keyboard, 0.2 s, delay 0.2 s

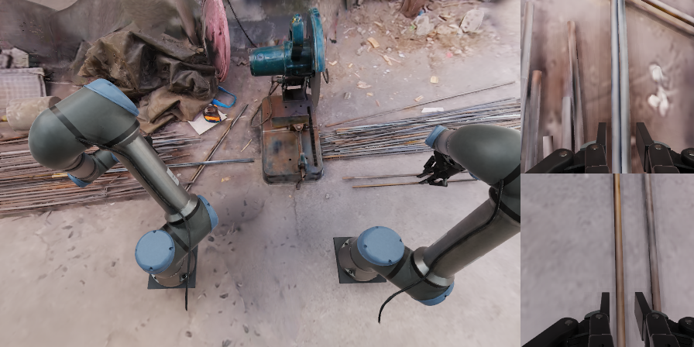R 666 1075 527, -40 92 -1, -2 0 100, 24. L -442 1175 644, 50 87 5, 11 0 -99, 28. Camera 1200, 0 89 46, 100 -1 0

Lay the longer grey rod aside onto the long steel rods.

L> x1
